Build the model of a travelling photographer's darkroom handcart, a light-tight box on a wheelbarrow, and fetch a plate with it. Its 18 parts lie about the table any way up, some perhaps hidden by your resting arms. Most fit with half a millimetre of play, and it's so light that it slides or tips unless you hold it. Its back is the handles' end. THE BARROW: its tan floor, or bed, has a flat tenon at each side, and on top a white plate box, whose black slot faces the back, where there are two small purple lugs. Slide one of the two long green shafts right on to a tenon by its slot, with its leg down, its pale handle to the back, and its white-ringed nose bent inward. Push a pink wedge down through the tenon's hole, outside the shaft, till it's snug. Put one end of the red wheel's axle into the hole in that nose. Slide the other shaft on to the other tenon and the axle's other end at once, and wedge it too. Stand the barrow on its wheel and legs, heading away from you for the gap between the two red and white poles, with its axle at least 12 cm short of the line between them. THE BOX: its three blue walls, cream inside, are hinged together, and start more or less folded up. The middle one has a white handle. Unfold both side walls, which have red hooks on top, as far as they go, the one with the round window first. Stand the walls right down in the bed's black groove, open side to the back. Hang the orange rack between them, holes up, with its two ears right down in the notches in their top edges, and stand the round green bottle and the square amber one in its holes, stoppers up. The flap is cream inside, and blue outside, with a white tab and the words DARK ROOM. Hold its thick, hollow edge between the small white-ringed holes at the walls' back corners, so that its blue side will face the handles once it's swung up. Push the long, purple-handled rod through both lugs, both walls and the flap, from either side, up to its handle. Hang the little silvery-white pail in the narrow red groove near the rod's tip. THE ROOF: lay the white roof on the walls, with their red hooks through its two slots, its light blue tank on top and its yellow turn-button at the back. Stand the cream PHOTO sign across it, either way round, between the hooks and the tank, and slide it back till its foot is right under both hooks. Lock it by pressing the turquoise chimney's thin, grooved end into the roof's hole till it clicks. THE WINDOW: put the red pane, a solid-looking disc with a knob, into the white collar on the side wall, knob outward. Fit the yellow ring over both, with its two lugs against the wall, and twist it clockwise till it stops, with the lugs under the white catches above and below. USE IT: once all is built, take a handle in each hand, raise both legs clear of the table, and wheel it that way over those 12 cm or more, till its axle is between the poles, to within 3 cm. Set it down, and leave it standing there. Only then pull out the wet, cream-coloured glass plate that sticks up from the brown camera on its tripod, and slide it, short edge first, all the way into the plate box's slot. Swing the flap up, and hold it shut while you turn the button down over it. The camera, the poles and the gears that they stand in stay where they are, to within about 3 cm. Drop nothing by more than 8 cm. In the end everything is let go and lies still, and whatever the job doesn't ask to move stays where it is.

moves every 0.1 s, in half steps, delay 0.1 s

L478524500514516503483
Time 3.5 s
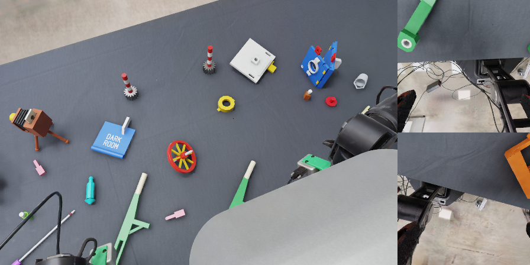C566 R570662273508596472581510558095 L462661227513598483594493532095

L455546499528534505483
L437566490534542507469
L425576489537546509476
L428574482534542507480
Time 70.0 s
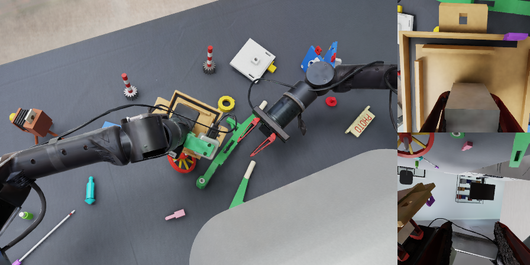C566 R526658306429531437569515429036 L491654318524585547457553427032

R496486466553464551505
R495484465552462553500
R495486465550462553506
R492488467550464553500
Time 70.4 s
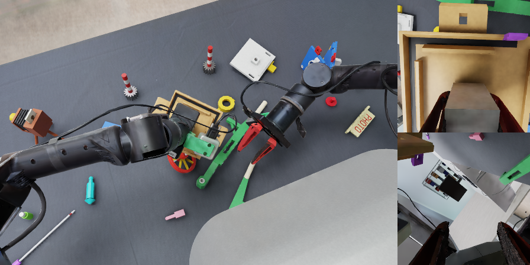C566 R526656300434531432567565464042 L491654318524585547457553427032

R490492466549464554505
R492494467548464556500
R492498467547464555505
R490502466547464555500
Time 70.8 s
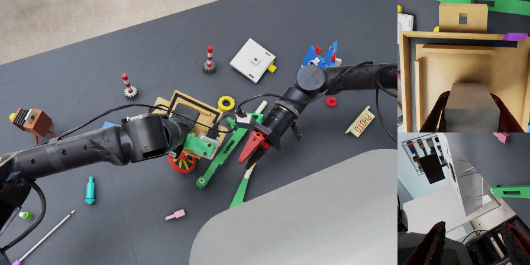C566 R525654294439531427538592508048 L491654318524585547457553427032

R487508467546462557505
R489510470546462557500
R488518471546464557500
R488526471543466558500
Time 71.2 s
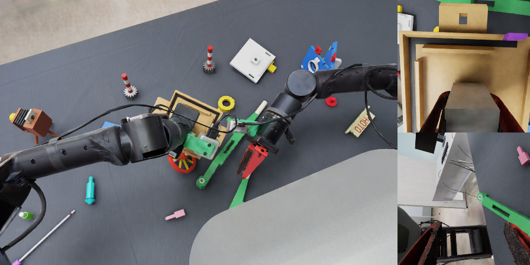C566 R523656289444533424496591542053 L491654318524585547457553427032

R488534471541464560500
R489544470541464558500
R489558468541464558500
R489568468539464559500
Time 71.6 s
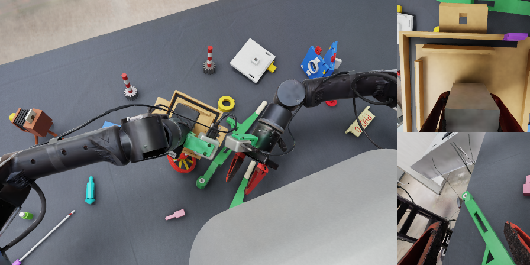C566 R520661284450535421447559560054 L491654318524585547457553427032

R493580465534466555500
R497588464531466551500
R502576468524474538500
R502560473514484523500
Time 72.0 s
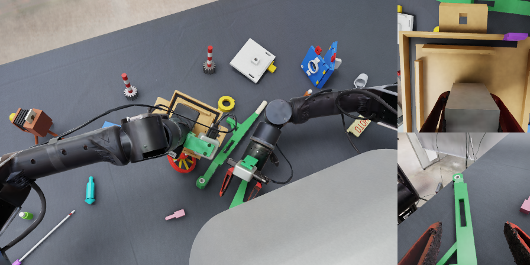C566 R519678278455537419415508551054 L491654318524585547457553427032

R502530486506492511500
R500512494
hold
hold
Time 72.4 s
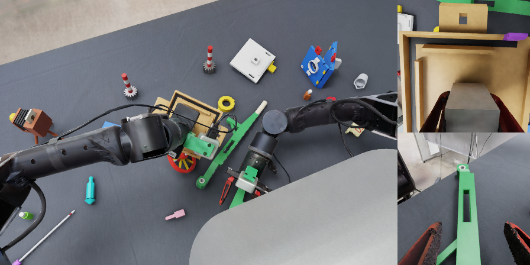C566 R519683275456538418412500547054 L491654318524585547457553427032

hold
R492512482
R485520464
R480522453498500499491
R480520453498498499491
R486512464498498499492
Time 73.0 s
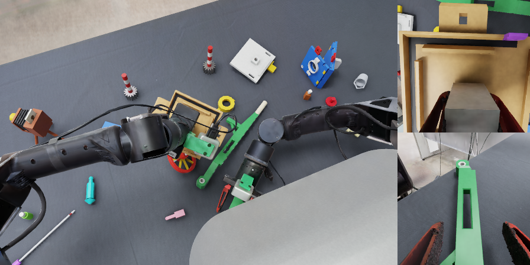C566 R517688270456539419412499547048 L491654318524585547457553427032

R489506474
R494502487
R499500493
R500498496500502500460
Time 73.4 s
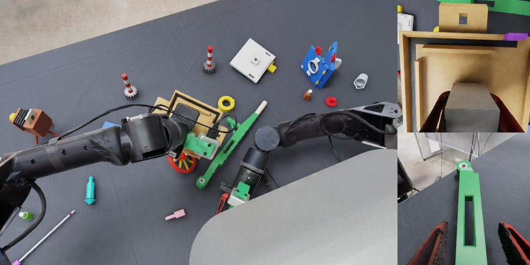C566 R515689267457539418411500546043 L491654318524585547457553427032

R500498496500502500460
R501500496498500499472
R501500498498500499477
R501500498500500500477
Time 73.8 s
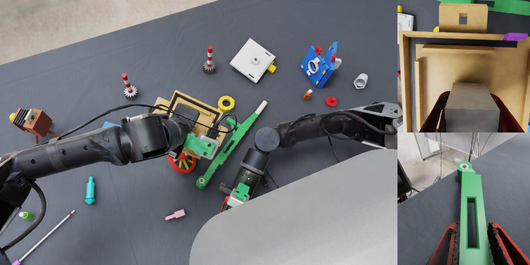C566 R515689266457539419412499547024 L491654318524585547457553427032

R501502498500500500477
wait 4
R502478501 L490494498495482496490
R503456499502502501490 L477486497493464491490
R484428507515508510490 L467478497492452488490
R465412518529516518490 L465478497492446484490
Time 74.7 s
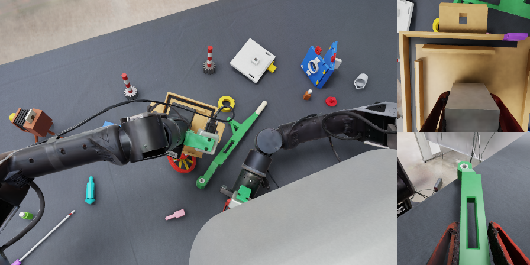C566 R516686264457538418412501547024 L489653318521585548469552420032

R443402524544524529490 L460478497492444484490
R431402526555528535490 L458478498491444485490
R430408524554526537490 L458476498491444485490
R432416518552522536490 L457476500491444485490
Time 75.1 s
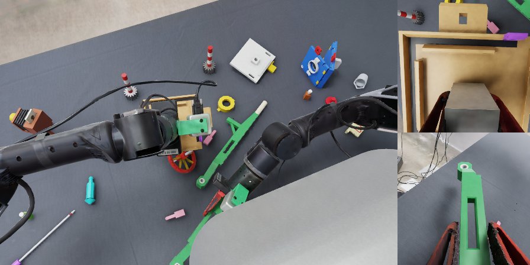C566 R505670268438550440423474558024 L483649317513587548511547413032

R431426515553524534490 L457478500491444485490
R426426511557524536490 L458478498492442484490
R418426510560526539490 L457476500492442484490
R412426510560528539490 L455476499491442485490
